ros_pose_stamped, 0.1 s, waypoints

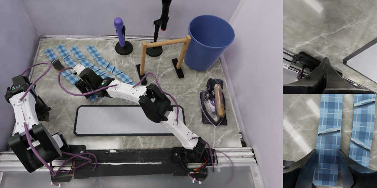R 326 241 40, 45 61 -65, 80 -60 0, 45. L 134 388 92, 11 11 -99, 69 -72 0, 0. Camera -217 -6 980, 49 -4 -87, 1 -100 6
right_pose: {position: {x: 0.3262, y: 0.2405, z: 0.0398}, orientation: {x: -0.811, y: -0.409, z: -0.374, w: 0.186}}
right_gripper: {position: 0.0448}
left_pose: {position: {x: 0.1340, y: 0.3883, z: 0.0924}, orientation: {x: -0.924, y: -0.374, z: -0.073, w: 0.029}}
left_gripper: {position: 0.0000}

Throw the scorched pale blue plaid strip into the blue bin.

right_pose: {position: {x: 0.3361, y: 0.2546, z: 0.1178}, orientation: {x: -0.769, y: -0.390, z: -0.451, w: 0.232}}
right_gripper: {position: 0.0278}
left_pose: {position: {x: 0.1335, y: 0.3880, z: 0.0925}, orientation: {x: -0.925, y: -0.371, z: -0.075, w: 0.028}}
